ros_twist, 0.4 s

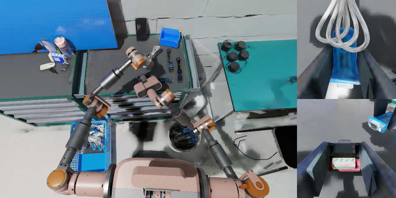R 591 99 946, 79 35 -50, 47 -87 13, 30. L 693 75 950, 39 -21 -90, -48 -88 0, 24. Camera 73 31 1863, 38 2 -93, 4 -100 0

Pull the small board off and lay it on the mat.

right_twist: {linear: {x: -0.017, y: 0.046, z: -0.012}, angular: {x: 0.10, y: 0.16, z: 0.14}}
right_gripper: {position: 0.000}
left_twist: {linear: {x: 0.011, y: 0.030, z: -0.010}, angular: {x: 0.14, y: 0.03, z: -0.44}}
left_gripper: {position: 0.000}
